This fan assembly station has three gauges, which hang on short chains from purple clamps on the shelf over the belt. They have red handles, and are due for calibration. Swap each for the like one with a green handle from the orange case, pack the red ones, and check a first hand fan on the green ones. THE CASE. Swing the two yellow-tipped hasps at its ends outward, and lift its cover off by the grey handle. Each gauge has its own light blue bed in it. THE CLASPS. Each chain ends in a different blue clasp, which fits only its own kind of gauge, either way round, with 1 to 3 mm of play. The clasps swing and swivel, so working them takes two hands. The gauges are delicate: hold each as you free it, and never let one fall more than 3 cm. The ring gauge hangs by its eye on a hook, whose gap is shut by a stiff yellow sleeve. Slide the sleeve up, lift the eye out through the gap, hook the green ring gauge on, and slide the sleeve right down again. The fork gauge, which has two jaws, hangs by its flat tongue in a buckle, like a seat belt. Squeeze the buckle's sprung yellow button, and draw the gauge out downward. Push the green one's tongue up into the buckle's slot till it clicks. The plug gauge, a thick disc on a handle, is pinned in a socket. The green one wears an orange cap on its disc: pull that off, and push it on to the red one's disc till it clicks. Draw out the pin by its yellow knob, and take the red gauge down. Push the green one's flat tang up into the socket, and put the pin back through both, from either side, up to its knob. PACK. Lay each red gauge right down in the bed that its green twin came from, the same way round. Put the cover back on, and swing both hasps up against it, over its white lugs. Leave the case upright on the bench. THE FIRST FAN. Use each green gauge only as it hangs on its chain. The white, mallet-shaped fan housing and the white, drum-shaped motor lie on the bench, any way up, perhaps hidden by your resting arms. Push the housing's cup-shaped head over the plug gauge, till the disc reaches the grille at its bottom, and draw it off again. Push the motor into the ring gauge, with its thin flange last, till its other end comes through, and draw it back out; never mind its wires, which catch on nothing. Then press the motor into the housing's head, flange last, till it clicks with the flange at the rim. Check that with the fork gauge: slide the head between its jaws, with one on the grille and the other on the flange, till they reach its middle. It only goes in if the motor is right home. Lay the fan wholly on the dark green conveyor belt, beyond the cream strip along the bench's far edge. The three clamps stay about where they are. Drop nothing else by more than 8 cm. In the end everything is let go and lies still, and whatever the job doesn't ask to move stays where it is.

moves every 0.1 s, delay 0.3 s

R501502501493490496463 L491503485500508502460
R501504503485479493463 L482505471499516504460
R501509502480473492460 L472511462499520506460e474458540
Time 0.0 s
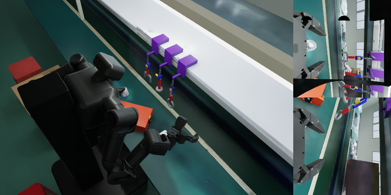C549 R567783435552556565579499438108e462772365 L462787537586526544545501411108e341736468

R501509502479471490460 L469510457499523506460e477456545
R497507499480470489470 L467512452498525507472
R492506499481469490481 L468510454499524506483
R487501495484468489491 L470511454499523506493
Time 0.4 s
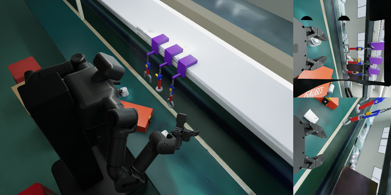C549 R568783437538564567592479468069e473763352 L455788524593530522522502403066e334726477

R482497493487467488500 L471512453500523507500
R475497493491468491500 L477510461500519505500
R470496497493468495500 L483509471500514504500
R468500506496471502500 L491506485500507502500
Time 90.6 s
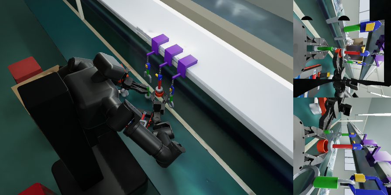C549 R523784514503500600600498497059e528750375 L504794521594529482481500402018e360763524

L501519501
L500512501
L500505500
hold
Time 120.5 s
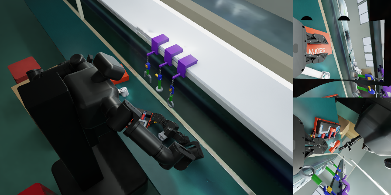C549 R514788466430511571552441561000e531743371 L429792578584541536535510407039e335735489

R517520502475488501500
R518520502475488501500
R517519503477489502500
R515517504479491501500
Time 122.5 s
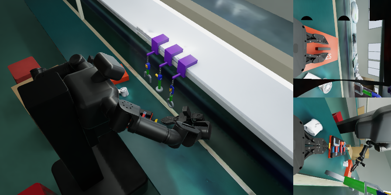C549 R527805465411541521523500597000e540740396 L427804585580546538543500410034e336739495

L500487500501500500487
L500474500500500500487
L503452494500501497490
L504439488499502495490
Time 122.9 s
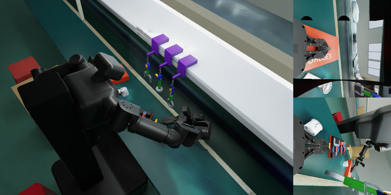C549 R527805465411541521523500597000e540740396 L427805585580547538543500410014e336739495

L507445468496505488490
L509455452494508482490
L502470455494510479490
L496477464496511478490
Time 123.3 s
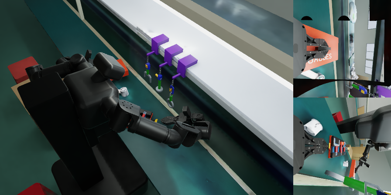C549 R527805465411541521523500597000e540740396 L428786581583543535541494409014e333732491

L488487475497510478490e504514499
L485491479498511478490e505518508
L483496482498512478490
L482497486499511478490
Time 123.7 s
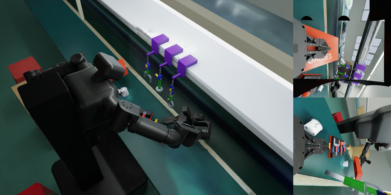C549 R527805465411541521523500597000e540740396 L428774564597516518521477405014e335733483

L484498484501512479490
L486499481502513479490e514529517
L500502467504514484490e511520512
L513506452506515490490
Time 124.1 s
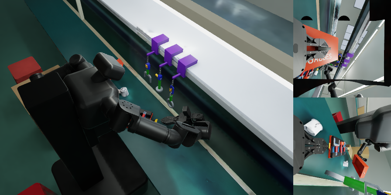C549 R527805465411541521523500597000e540740396 L421771555599484499495472404014e339743486

L526505446507512499490
L536504447509507507490
L540502446510505511490e487477491
L541502448510504513490e485472494
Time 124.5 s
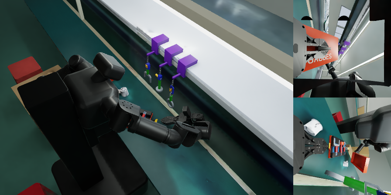C549 R527805465411541521523500597000e540740396 L423773540592468478471482406014e343751489

L542502447509504515490
L544501449509502516490
L545499450510501516490
L545497451510502516490e489473502
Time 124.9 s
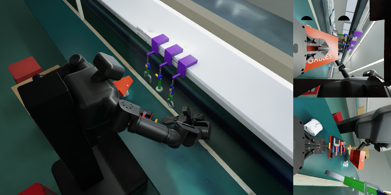C549 R527805465411541521523500597000e540740396 L440777519595491469468489406014e339743485

L545496451510502515490e490480512
L545497447509503516490
L544496451508502514490
L544495454508502511490
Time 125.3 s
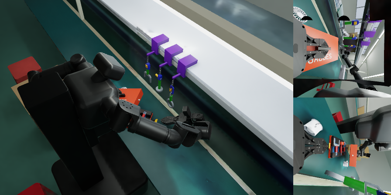C549 R527805465411541521523500597000e540740396 L459781500592523469470495405014e336735483

L529504470504501505490
L514511484
L503514495
L501504498
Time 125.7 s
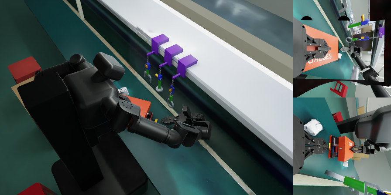C549 R527805465411541521523500597000e540740396 L475786483584547473469500405014e337741490

L502496499
L502496499
L502496500
L501496500
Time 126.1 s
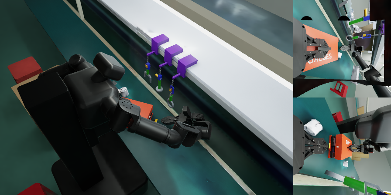C549 R527805465411541521523500597000e540740396 L477790481584547472469500405014e339746491

L501497500
L501497499
hold
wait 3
L500503500
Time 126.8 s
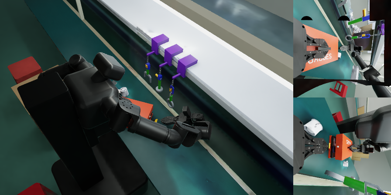C549 R527805465411541521523500597000e540740396 L477789481584547472469500405014e339746492

L500506500
L499508500
L499508499
L500509499
L500508500
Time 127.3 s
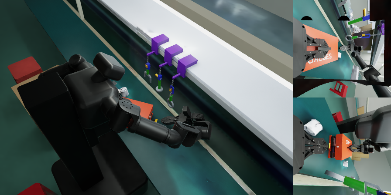C549 R527805465411541521523500597000e540740396 L477790480584546472468500405014e339746492

L500508500
L500508500
L499508500
L499508501
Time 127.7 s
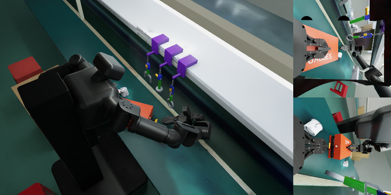C549 R527805465411541521523500597000e540740396 L477792480584546472468500405014e340746492

L500509501e502503494
L500508501e502503494
L500507500
L500508500
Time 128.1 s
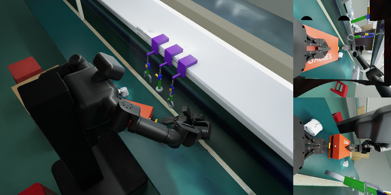C549 R527805465411541521523500597000e540740396 L477795480584546472468500405014e340747492

L500507500
L500500500
L500500500
hold
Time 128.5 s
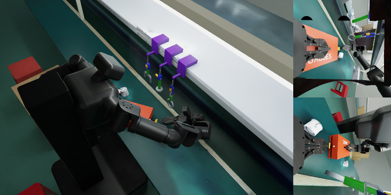C549 R527805465411541521523500597000e540740396 L477797480584546472468501405014e341748490

L499503500
hold
hold
L499484500
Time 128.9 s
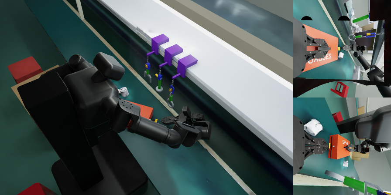C549 R527805465411541521523500597000e540740396 L477797480584546472468500405014e341748490

L499466500
L501471499
L501490500
L499502500
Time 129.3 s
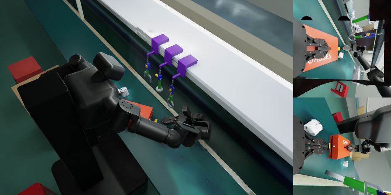C549 R527805465411541521523500597000e540740396 L477793480584547472469500405014e340747490

hold
hold
L499504500
L499507500
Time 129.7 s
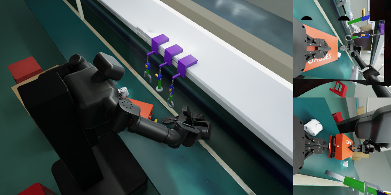C549 R527805465411541521523500597000e540740396 L477788480584546472469500405014e340746490

L499507500499500500490
L500507501
L500507501
L501506501
L501506501499499499490
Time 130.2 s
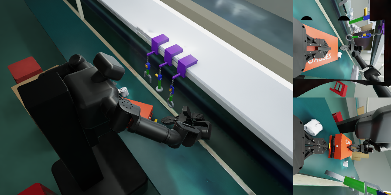C549 R527805465411541521523500597000e540740396 L477791480584546472468499405014e340746490

L501506500
L500507501
L500506501
L501506501
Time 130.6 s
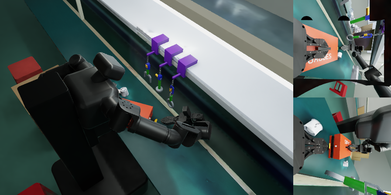C549 R527805465411541521523500597000e540740396 L477793480584546472468499405014e340746490

L501506501
L501506500
L501507499
L500507499e502503494
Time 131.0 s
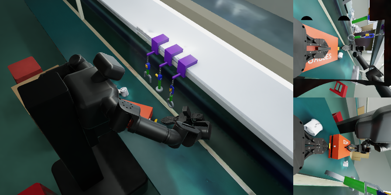C549 R527805465411541521523500597000e540740396 L477796480584546472469499405014e340747490

L500507500e502503494
L500507500
L500506500
L501503499
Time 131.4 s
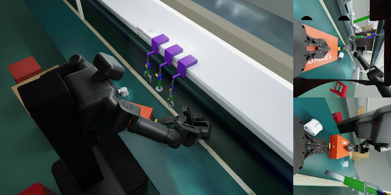C549 R527805465411541521523500597000e540740396 L477798480585545472469500405014e341748489

hold
hold
L500500500
hold
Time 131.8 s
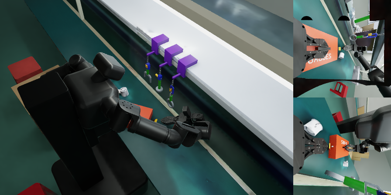C549 R527805465411541521523500597000e540740396 L477800480585545472469499405014e341748489

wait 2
L500500500500500500527
L500500500500500500527
L490487503500500500522
L480474507500500500509
L463478514497502498463
L451488520494503496461
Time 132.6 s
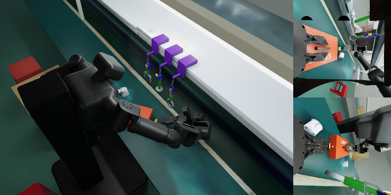C549 R527805465411541521523500597000e540740396 L476799480585545472469499405034e340746489

L442507525496503497472
L441514524498502497491
L441521522501500499500
L441522519502500500500
